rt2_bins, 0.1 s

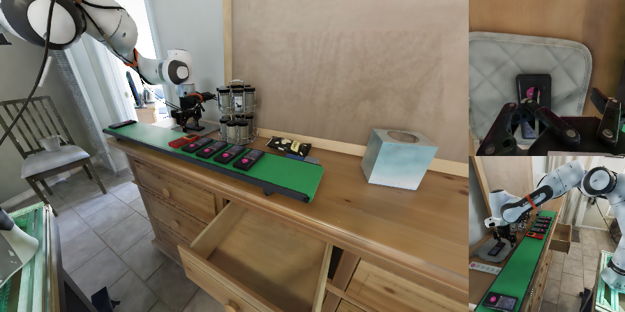R 683 190 27, 0 1 -100, -97 -24 0, 80. Camera 250 -611 335, 59 66 -47, 73 -68 -4

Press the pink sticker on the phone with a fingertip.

0 131 131 135 128 128 128 23
